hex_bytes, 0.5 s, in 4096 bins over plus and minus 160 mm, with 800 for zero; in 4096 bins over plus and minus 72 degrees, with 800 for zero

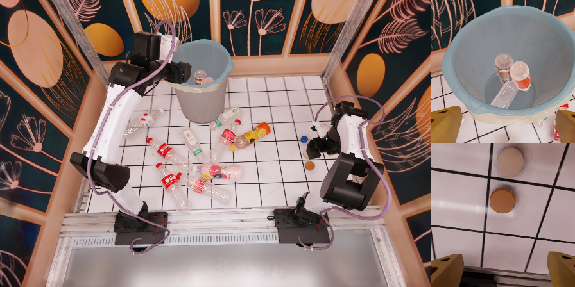R 383 825 408, 0 100 -2, 98 1 19, 65. L -148 562 611, 29 58 76, 94 0 -35, 73. Camera 952, -2 87 49, 100 3 0

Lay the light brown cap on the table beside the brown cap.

7F68047FF8027FD80452A8018078038008008003CB
